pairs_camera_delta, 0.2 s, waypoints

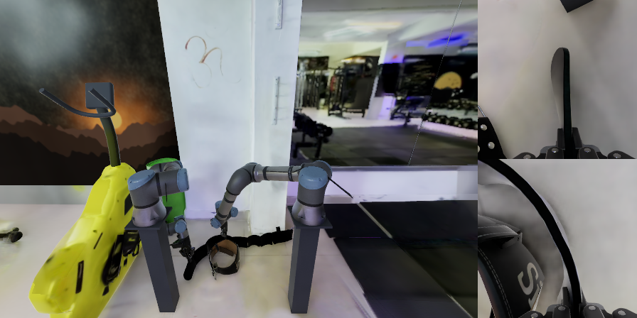R -111 651 1516, 14 96 25, 19 -28 94, 9. L -354 731 1314, 28 96 -8, -89 29 36, 10. Camera 1212, -2 -94 -34

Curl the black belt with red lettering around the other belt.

R: grip=-9 | L: position x=-6 y=-1 z=+4 rotation rx=+0.1 ry=+4.2 rz=+1.5 grip=-10
